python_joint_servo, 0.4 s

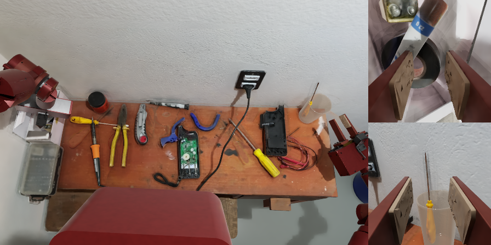R joints 129 -80 -50 -62 103 72 -104, 486 -460 148, 87 47 13, 48 -88 -5, 29. L joints 145 -98 -74 -63 24 -32 -27, 495 448 79, 12 48 -87, -3 88 48, 25. Camera 184 -22 912, 34 2 -94, 5 -100 0
right.servo_j([2.248, -1.396, -0.866, -1.084, 1.806, 1.260, -1.818])
right.gripper.move(0.029)
left.servo_j([2.526, -1.702, -1.293, -1.107, 0.426, -0.552, -0.466])
left.gripper.move(0.025)

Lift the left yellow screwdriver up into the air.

right.gripper.move(0.030)
left.servo_j([2.508, -1.708, -1.305, -1.117, 0.433, -0.569, -0.473])
left.gripper.move(0.023)
